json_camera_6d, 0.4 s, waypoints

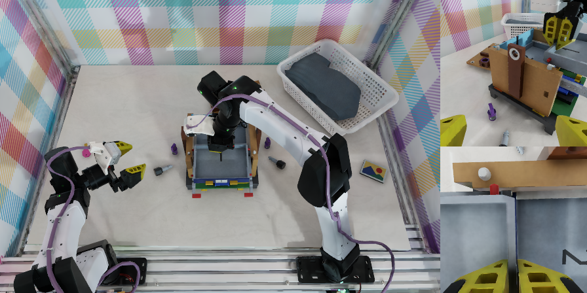R -17 -3 922, -28 48 83, -1 -87 50, 5. L -226 30 884, 78 -42 46, 61 68 -41, 69. Camera 967, -1 -50 -87
{"right": {"position": [-0.017, -0.003, 0.922], "rotation": [-0.960, -0.128, -0.250, -0.014, -0.867, 0.498], "gripper": 0.005}, "left": {"position": [-0.226, 0.030, 0.884], "rotation": [0.144, -0.604, -0.784, 0.607, 0.679, -0.412], "gripper": 0.069}}

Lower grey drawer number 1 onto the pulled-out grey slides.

{"right": {"position": [-0.014, 0.007, 0.934], "rotation": [-0.961, -0.120, -0.249, -0.023, -0.862, 0.506], "gripper": 0.000}, "left": {"position": [-0.226, 0.030, 0.884], "rotation": [0.144, -0.603, -0.784, 0.607, 0.680, -0.411], "gripper": 0.069}}
